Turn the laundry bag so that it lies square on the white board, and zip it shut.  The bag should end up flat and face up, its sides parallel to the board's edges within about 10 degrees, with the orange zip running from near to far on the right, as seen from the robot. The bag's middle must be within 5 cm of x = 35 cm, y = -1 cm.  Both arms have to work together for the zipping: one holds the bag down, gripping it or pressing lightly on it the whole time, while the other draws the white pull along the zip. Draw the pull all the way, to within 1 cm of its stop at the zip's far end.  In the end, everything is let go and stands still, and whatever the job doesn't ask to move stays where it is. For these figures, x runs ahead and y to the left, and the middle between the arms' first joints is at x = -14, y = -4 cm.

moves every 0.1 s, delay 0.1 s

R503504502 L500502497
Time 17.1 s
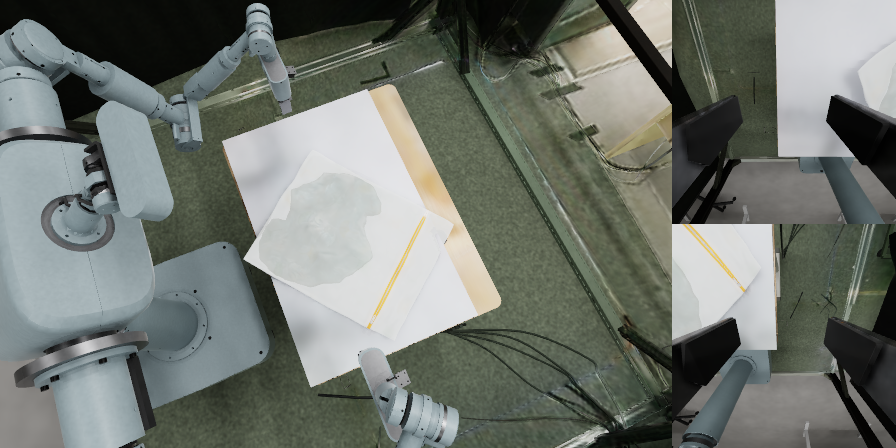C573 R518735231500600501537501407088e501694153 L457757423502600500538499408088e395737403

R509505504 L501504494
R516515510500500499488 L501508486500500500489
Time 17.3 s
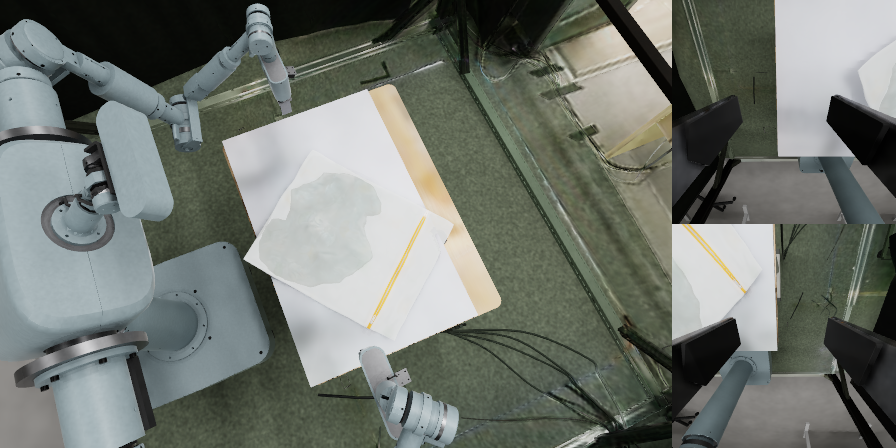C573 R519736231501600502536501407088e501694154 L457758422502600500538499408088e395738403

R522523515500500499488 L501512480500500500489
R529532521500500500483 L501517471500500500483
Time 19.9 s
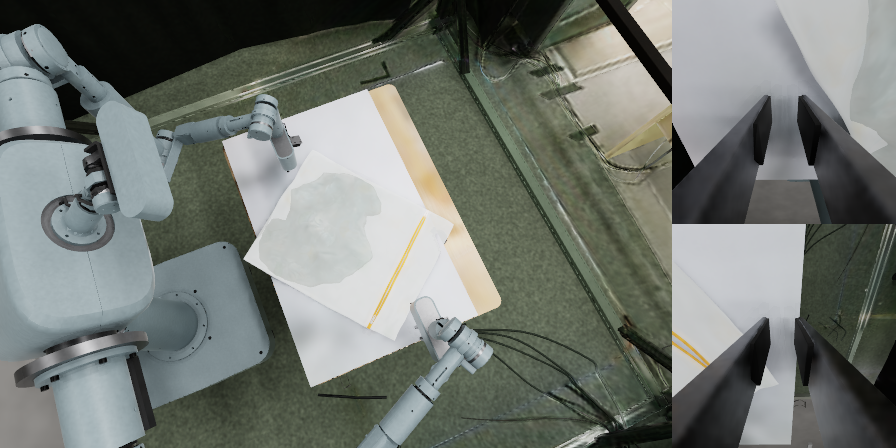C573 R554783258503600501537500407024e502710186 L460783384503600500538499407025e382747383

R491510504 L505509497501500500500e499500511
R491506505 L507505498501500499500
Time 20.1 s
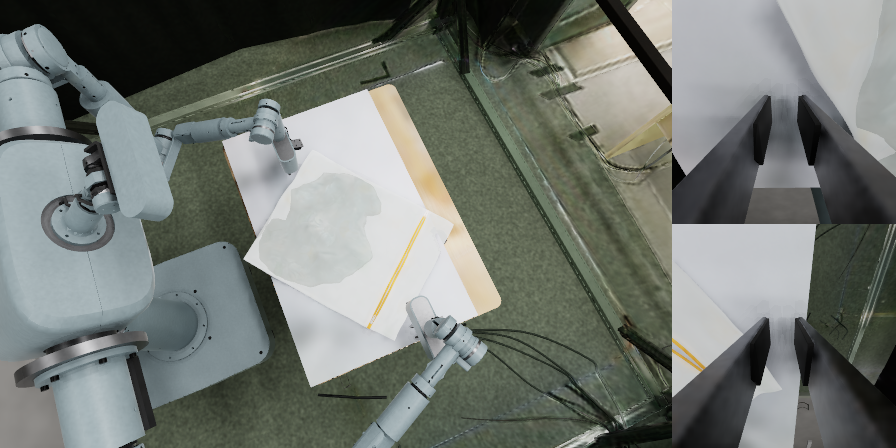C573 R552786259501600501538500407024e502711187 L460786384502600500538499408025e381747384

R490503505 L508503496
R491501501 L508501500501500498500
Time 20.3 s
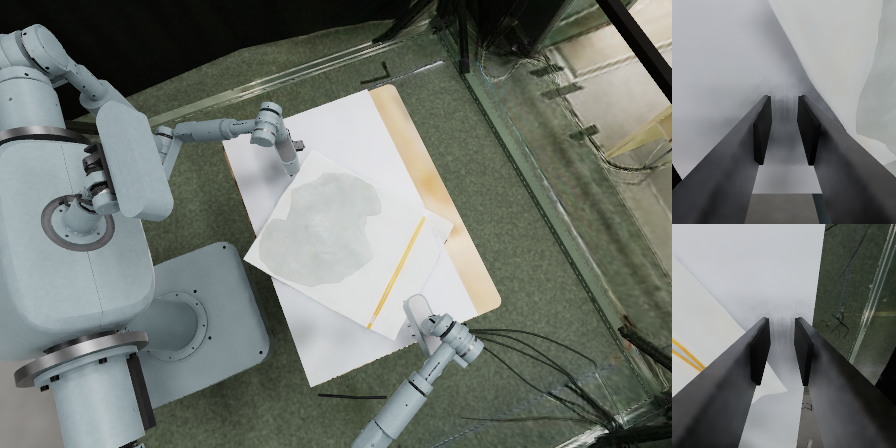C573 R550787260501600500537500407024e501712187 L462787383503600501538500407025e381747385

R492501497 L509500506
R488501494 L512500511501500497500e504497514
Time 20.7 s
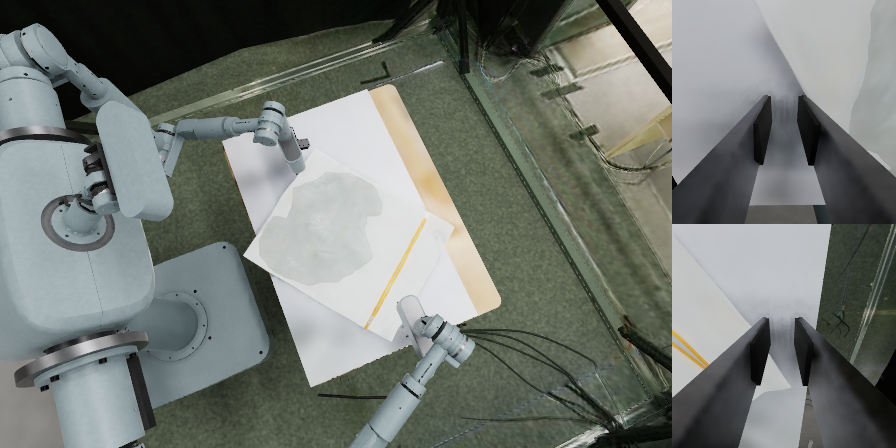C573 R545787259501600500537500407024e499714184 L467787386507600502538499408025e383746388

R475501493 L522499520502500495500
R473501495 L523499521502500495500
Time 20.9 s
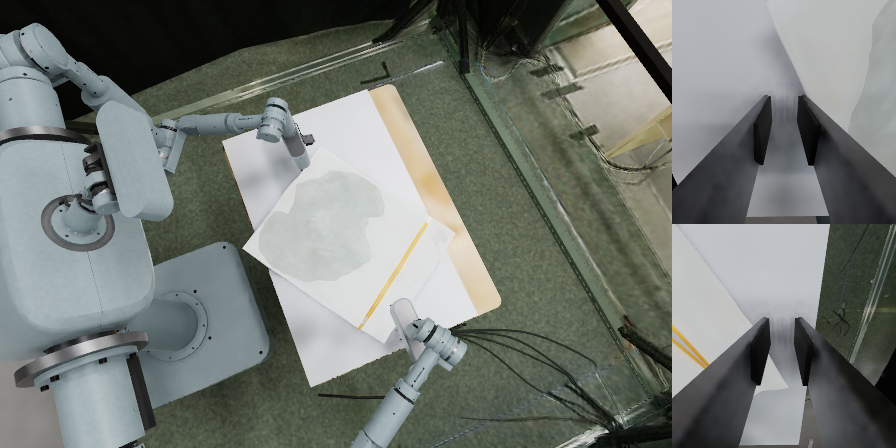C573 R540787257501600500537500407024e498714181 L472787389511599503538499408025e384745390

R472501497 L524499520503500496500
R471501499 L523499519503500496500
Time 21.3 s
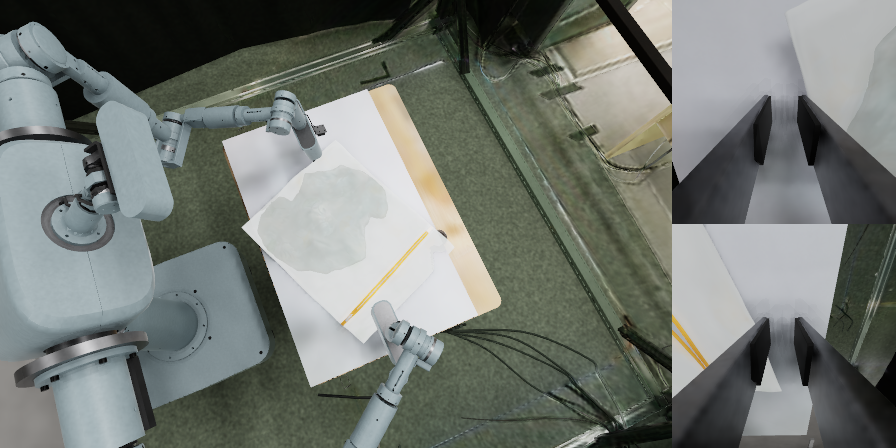C573 R530787256501600500537500407024e495717176 L481787396517598506538500407025e387744394

R469501504 L524499518502500495500
R469501506 L523499517502500495500
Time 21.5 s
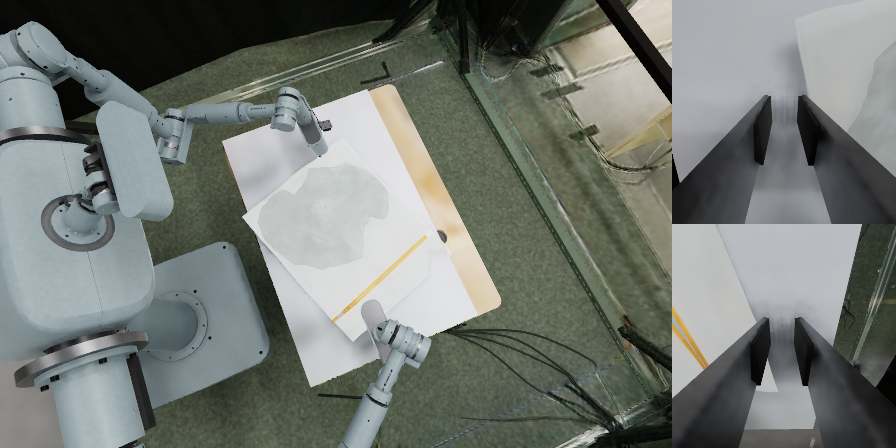C573 R522787257501600500537500407024e493718175 L487787401522597508538499407025e389742396

R468500508 L523499516502500496500e509496498
R467500510 L523499515502500496500e510496497
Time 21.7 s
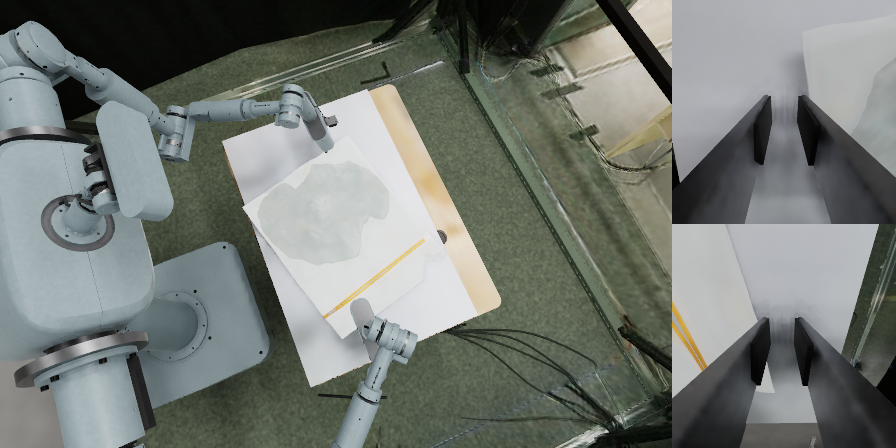C573 R515787258501600500537500407024e491720175 L492787405525596510538499407025e391741398

R467501511 L524498514502500495500
R468501512 L522499513502500497500
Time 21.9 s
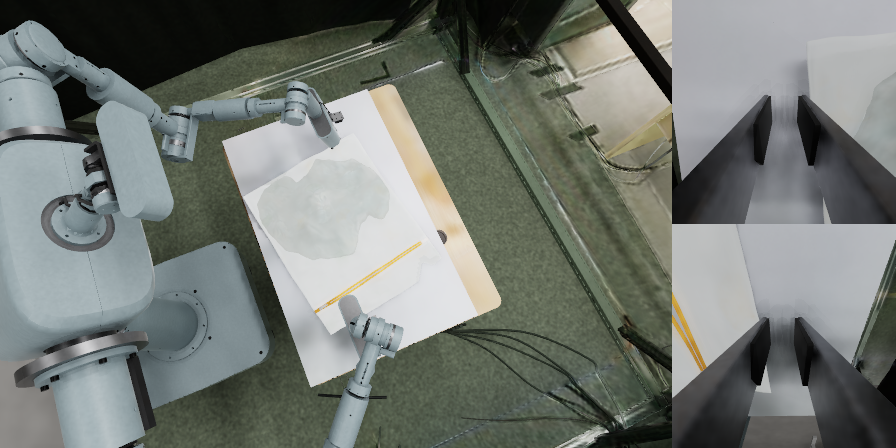C573 R510787260501600500537499407024e490721176 L496786407527596511538499407025e393741397

R469500514 L521499512501500498500
R473500513 L519499510
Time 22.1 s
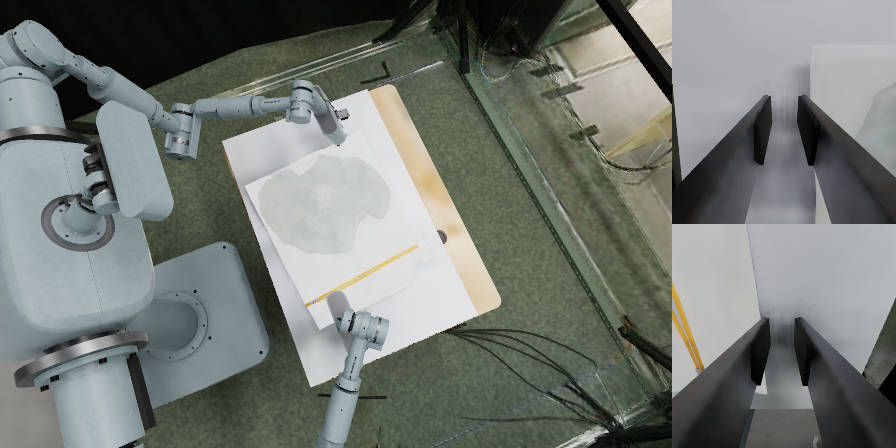C573 R501788263501600500537500407024e488724178 L503786411531594512538500407025e395739398

R478500510 L514499508e512494497
R485500507 L509499506e509496494
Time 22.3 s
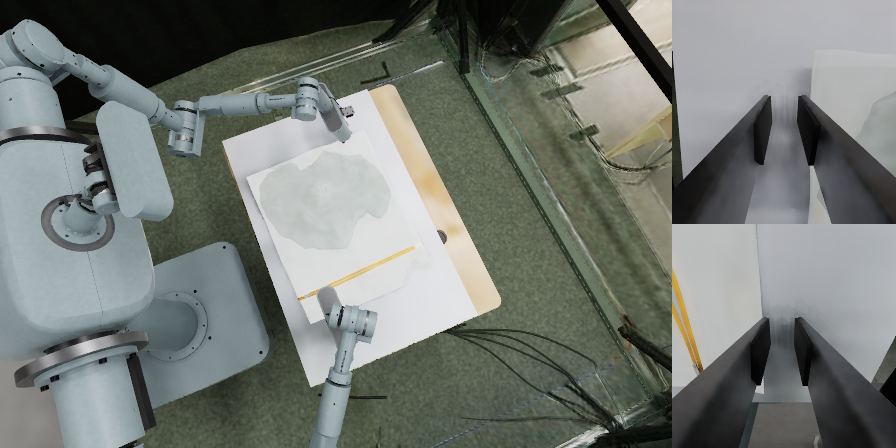C573 R496788265501600500537500407024e487725180 L506786413531594512538500407025e398738399

R491500505 L507499503
R496500503 L503500501
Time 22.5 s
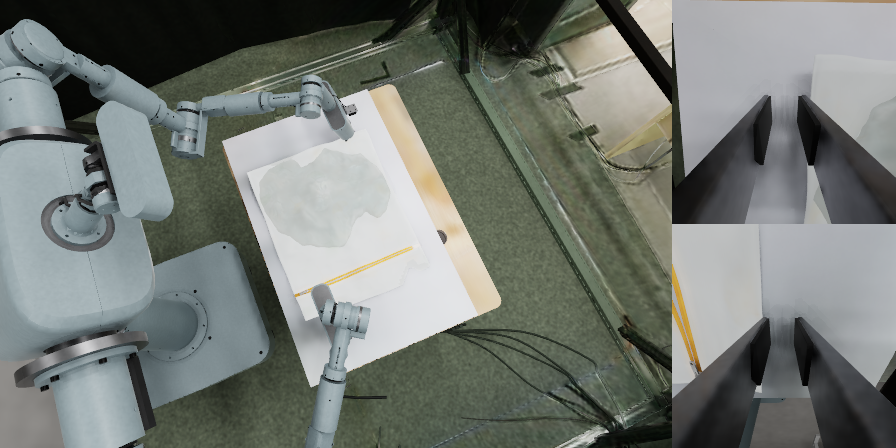C573 R493788267501600500537500407024e486726182 L508786414531594512538500407025e400737398

hold
hold
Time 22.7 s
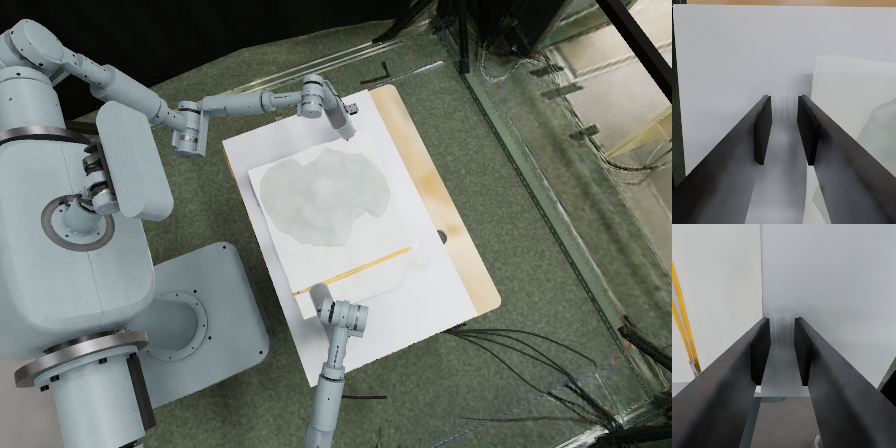C573 R492788267501600500537500407024e486727182 L508786414531594512538500407025e400737398

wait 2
R500496499 L500495501
R500492498 L500490502
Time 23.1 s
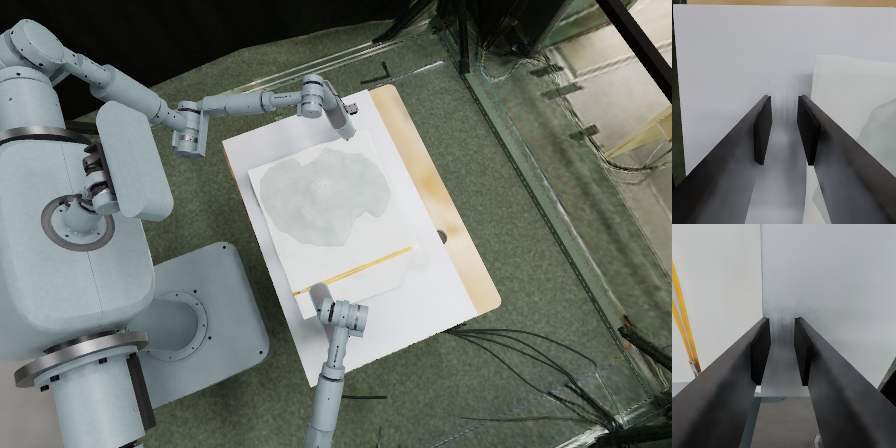C573 R492787267501600500537500407024e486727182 L508786414531594512538500407025e400737398

R501482497 L500478504
R502473496 L498468506
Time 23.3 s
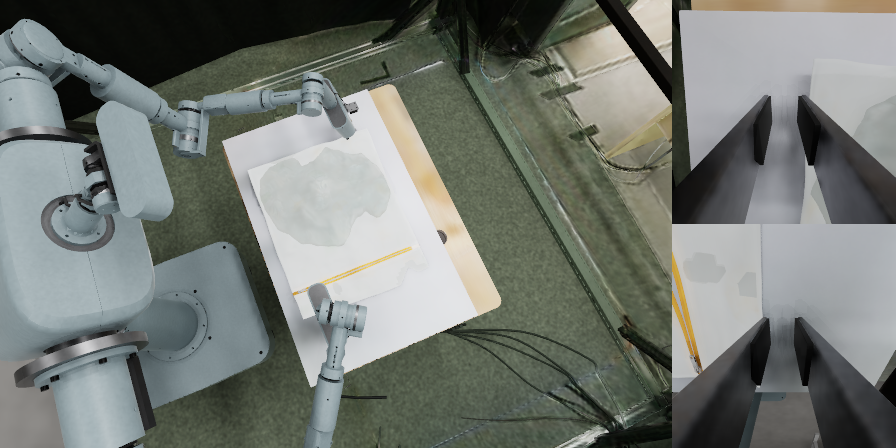C573 R491785267500600500538500407024e486726182 L508783414531594512538500407025e401736398

R496478505502500496500 L502469491
R489485514504500491500 L504473477
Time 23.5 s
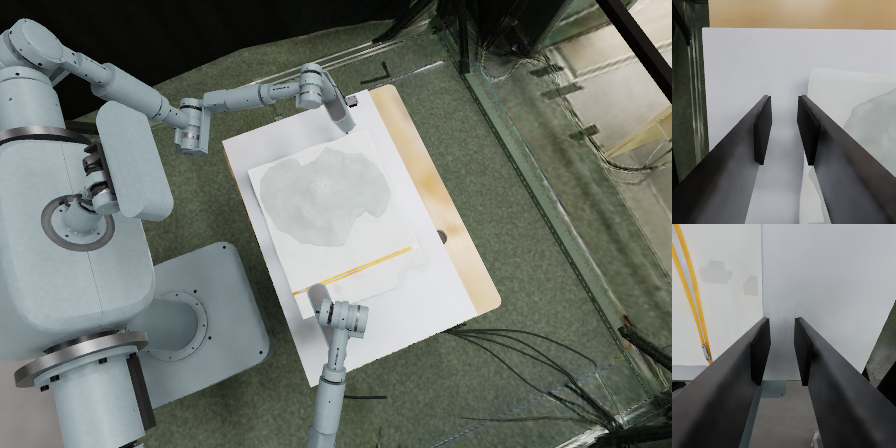C573 R492780266502600501537500407024e488725182 L508776415531594512538500407025e403735399

R482494521505500488500 L507485460499501501500
R477501527506500487500e494508518 L509496449
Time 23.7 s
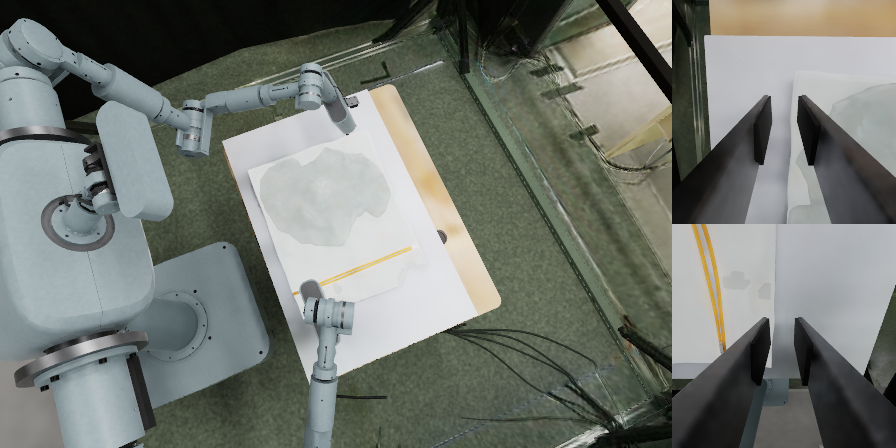C573 R489777270510599504536500407024e487726185 L509771409531594512538500407025e405734396

R474502529506500487494e494508523 L510499445499501501500
R474502528505499487494 L509501444
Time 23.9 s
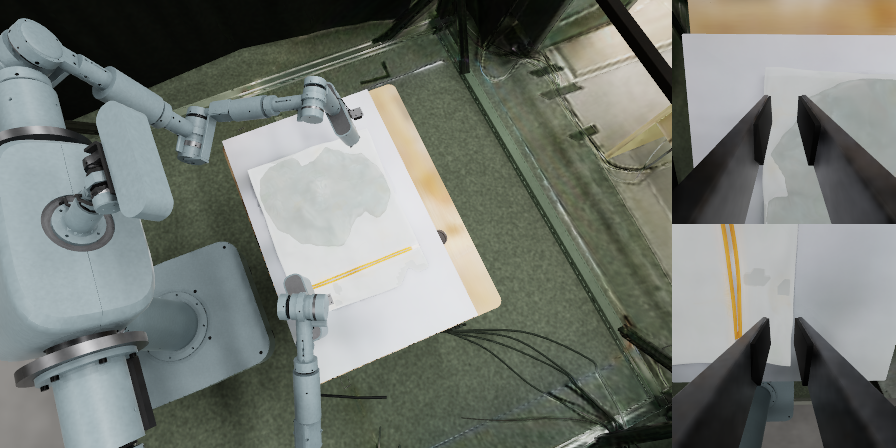C573 R484778276520598508536500407022e485728189 L511770398530595511537499407025e408734390

R478502525505499489500 L509500446499500501500
R480502521504500490500 L507500448499500502500
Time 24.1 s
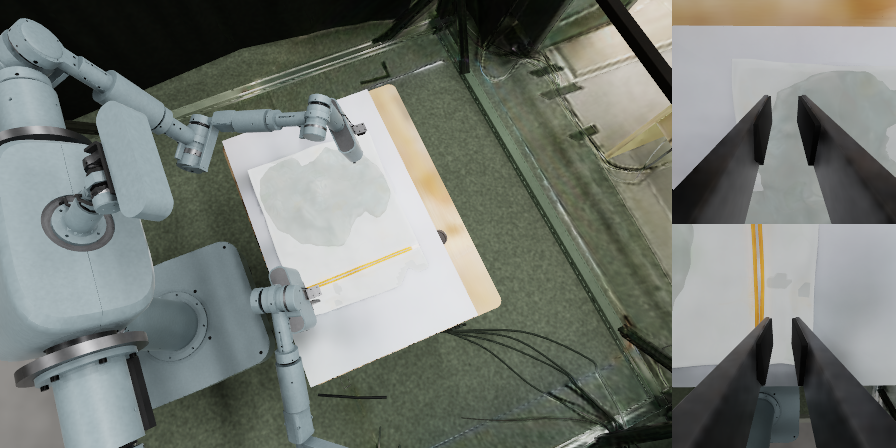C573 R480777282530595512536501407019e483730194 L512771386529595511537499407025e411733384

R487503514503500493500 L506500458e511493489
R490504510502499496500e502499510 L505501467e509494497
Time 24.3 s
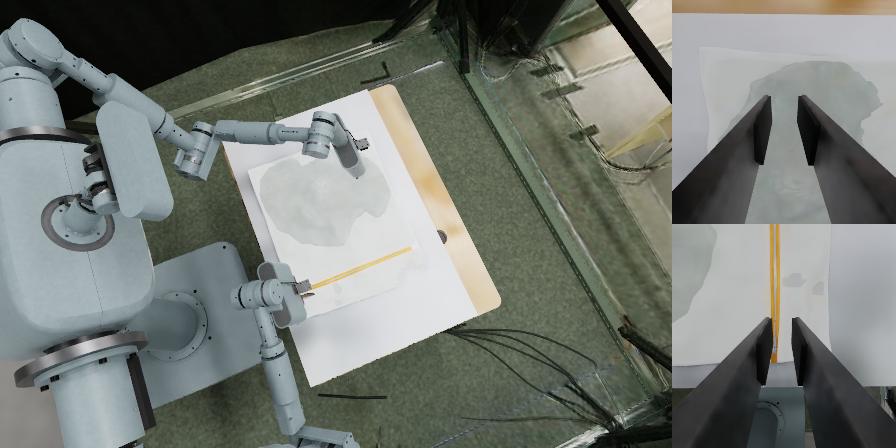C573 R477777285536592514536501407018e481732198 L513771378528595510537499407025e412732379

R495506504e506496506 L503503482501501501500
R497506503 L502506490
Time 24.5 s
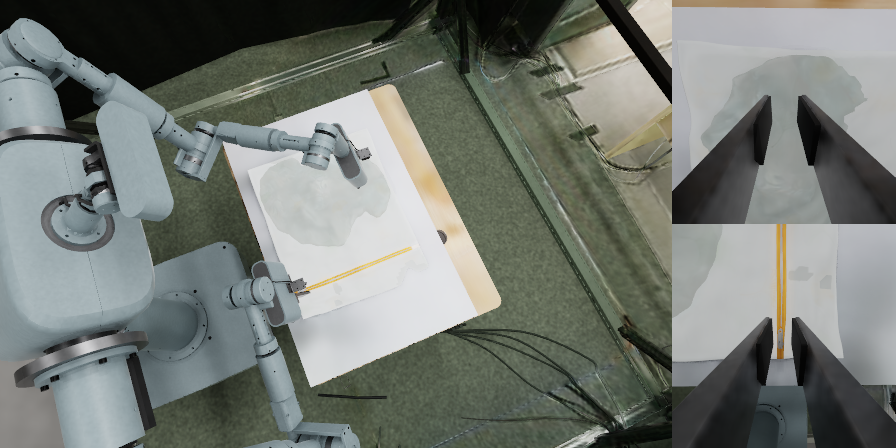C573 R474779287538591516536501407018e481732200 L514772370527596510537500407025e414731379

R499506502 L501506494
R500506500 L500507498e499501509
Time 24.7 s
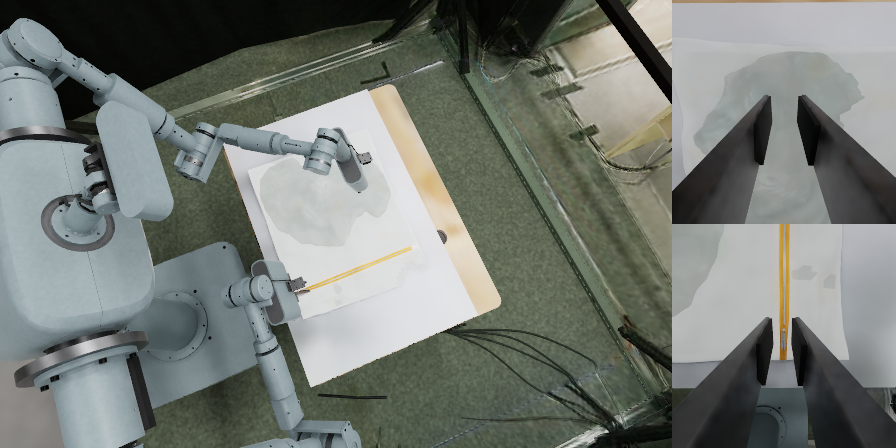C573 R474780288539591516536500407018e481732200 L515773368527596510536500407025e415730378

R500504500 L500504500e500500510
Re504497501 L500501502
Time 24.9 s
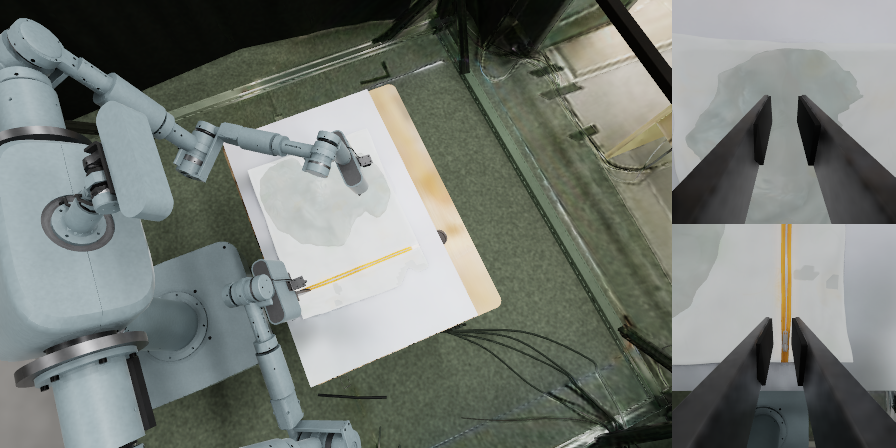C573 R474781288539591516537501407018e481732200 L514774367527596510536500407025e415730379

Re505497501
hold
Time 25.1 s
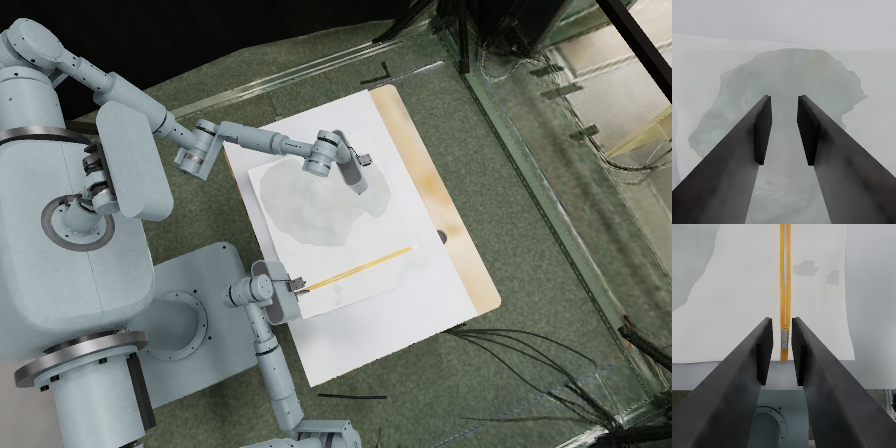C573 R474782288539591516536500407018e481732200 L514774368526596511536500407025e415730380

hold
hold
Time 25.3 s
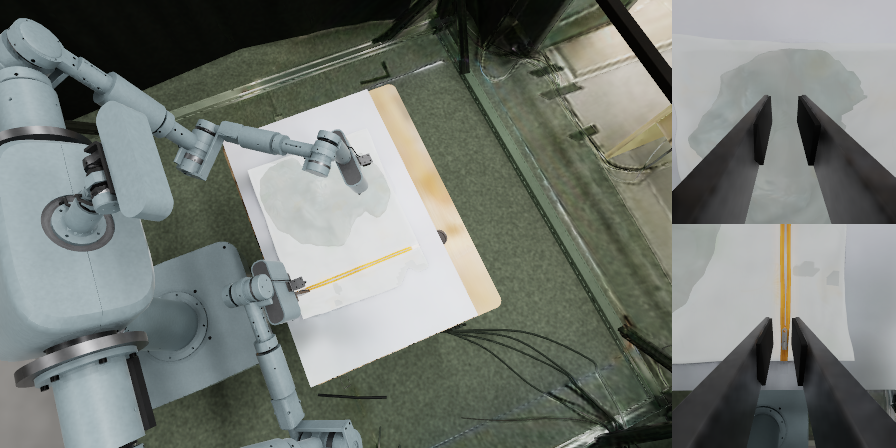C573 R474782288539591516536500407018e482731200 L514774368526596511536500407025e415730380

R501501499 L500502500
R502501499 L500504500
R502502499 L499505500
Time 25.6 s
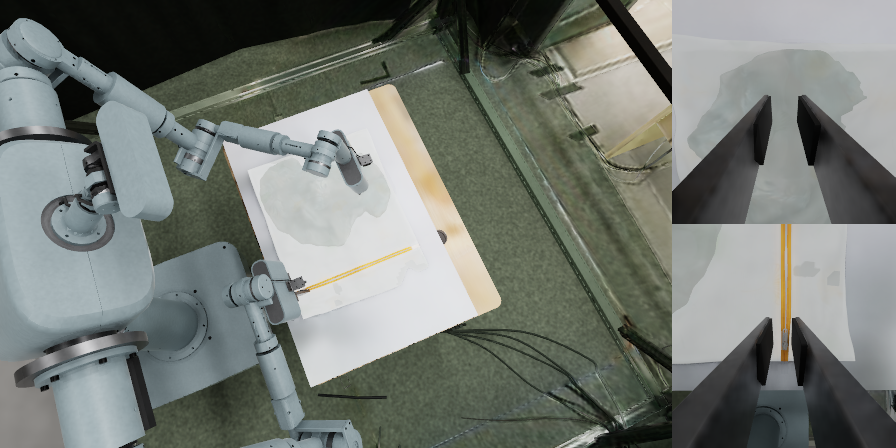C573 R474782288539591516536501407018e482731200 L515774368527596510537500407025e415730380

R502504499 L499505500
R501505500e507495499 L500506500
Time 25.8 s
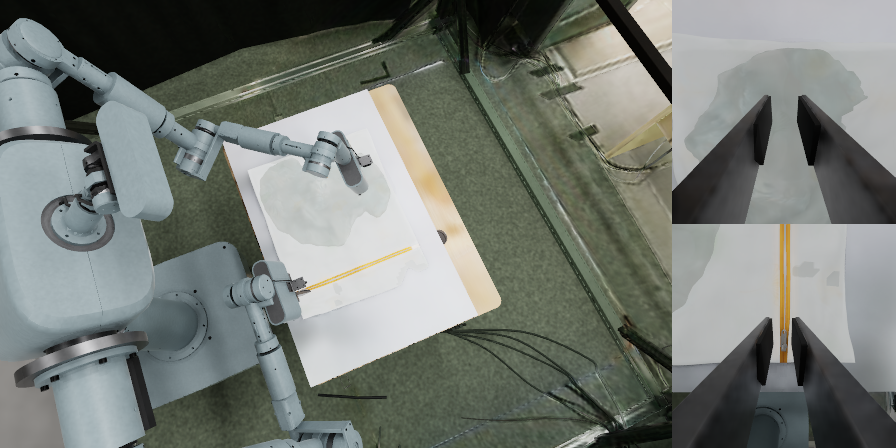C573 R474782288539591516536501407018e482731200 L515775367527596510536500407025e415731380

R501505500e508494501 L500507500e499500508
R502503500 L500506500e499500509
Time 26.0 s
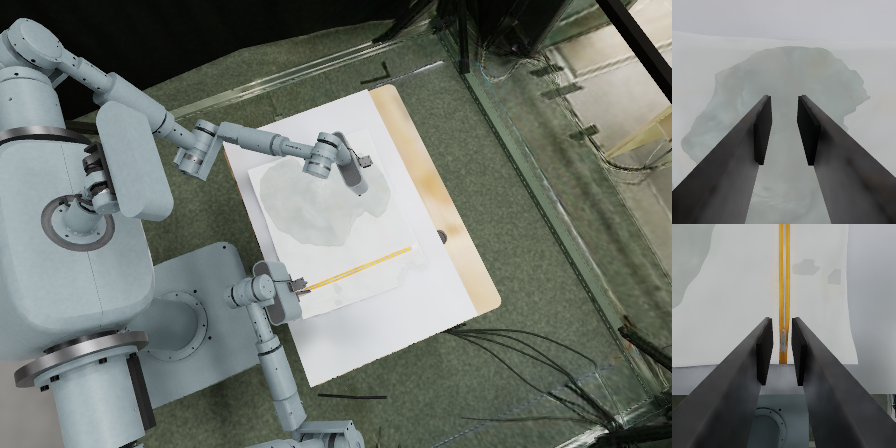C573 R475783288539591516536501407018e483730200 L515777367527596510537500407025e414731380

R500502500 L500504501
L500502500
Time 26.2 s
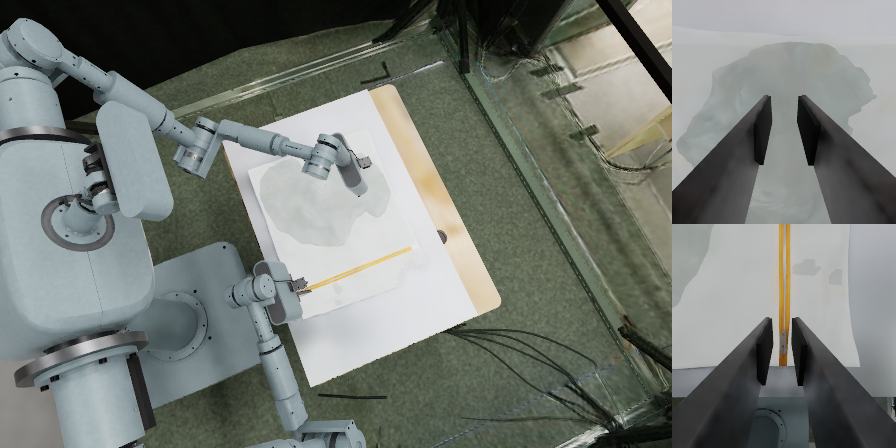C573 R475784288539591516536501407018e484730200 L515778367527596510537500407025e414731382

hold
hold
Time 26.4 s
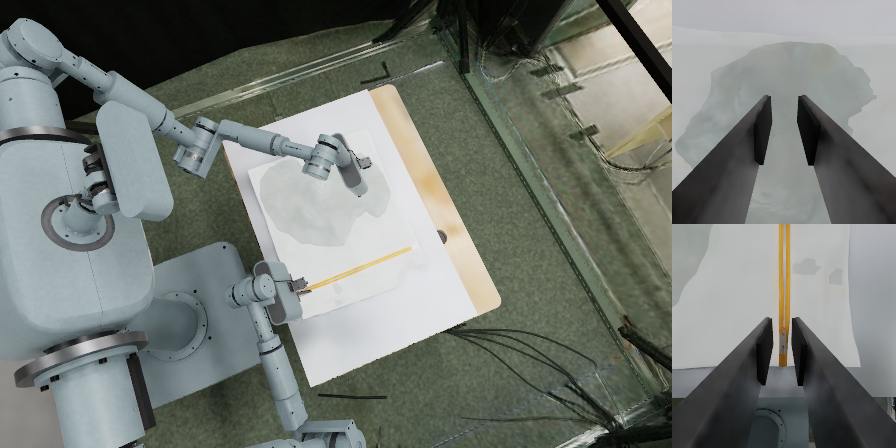C573 R475784288539591516536501407018e484730200 L515778367527596510537500407025e414731382

hold
R500503499 L500501500
R500504500 L500502500
R500503500501501500482 L499503500
